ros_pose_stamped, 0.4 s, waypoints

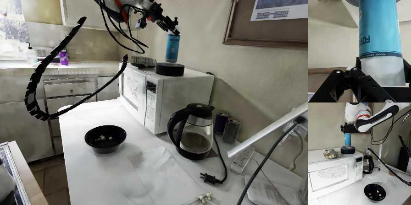R 766 -15 511, 68 -45 -57, 56 83 1, 61. Camera 70 -513 465, 70 61 -36, 67 -74 7
pose: {position: {x: 0.7657, y: -0.0153, z: 0.5107}, orientation: {x: 0.262, y: 0.847, z: -0.129, w: 0.443}}
gripper: {position: 0.0606}

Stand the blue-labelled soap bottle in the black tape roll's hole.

pose: {position: {x: 0.7642, y: -0.0149, z: 0.5003}, orientation: {x: 0.262, y: 0.848, z: -0.130, w: 0.443}}
gripper: {position: 0.0207}
